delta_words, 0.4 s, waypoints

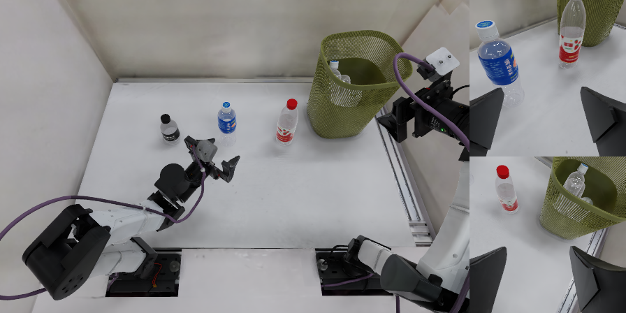R 355 457 382, -37 42 83, 84 -24 49, 72. L -32 665 406, 61 -8 79, 79 0 -61, 89. Camera 852, 0 87 50, 100 0 0

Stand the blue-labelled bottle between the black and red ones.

R right 0 open 1 L left 4 down 27 near 6 tipnear 3 tipleft 3
